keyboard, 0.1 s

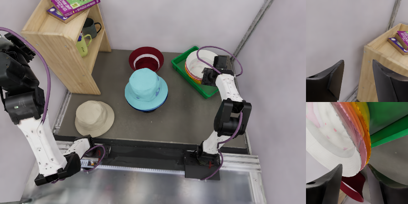R 308 802 596, 11 83 54, -17 55 -82, 43. L -470 388 414, -61 -19 77, 79 -9 60, 50. Camera 958, 0 88 47, 100 0 0

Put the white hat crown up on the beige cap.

R> d2 x3
